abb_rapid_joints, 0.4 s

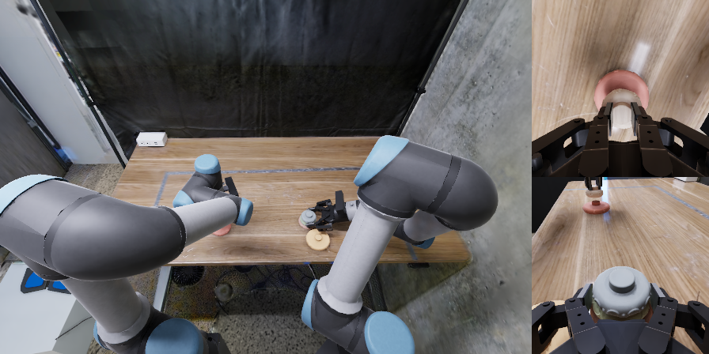R joints -213 -65 130 -119 -36 -132, 468 -154 34, 15 87 -47, 98 -17 0, 62. L joints -202 -82 127 -134 -90 48, 454 210 79, 0 1 -100, -94 -34 0, 20. Camera -121 44 930, 68 -2 -74, -3 -100 0
T_ROB_R: MoveAbsJ [-212.7,-65.1,130.0,-118.9,-35.7,-131.8], vmax, fine, tool0;
T_ROB_R: g_MoveTo 62.1;
T_ROB_L: MoveAbsJ [-202.1,-82.2,126.8,-134.3,-89.9,47.8], vmax, fine, tool0;
T_ROB_L: g_MoveTo 19.9;

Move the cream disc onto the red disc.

T_ROB_R: g_MoveTo 84.8;
T_ROB_L: MoveAbsJ [-202.2,-81.7,127.0,-135.0,-89.8,47.7], vmax, fine, tool0;
T_ROB_L: g_MoveTo 0.0;
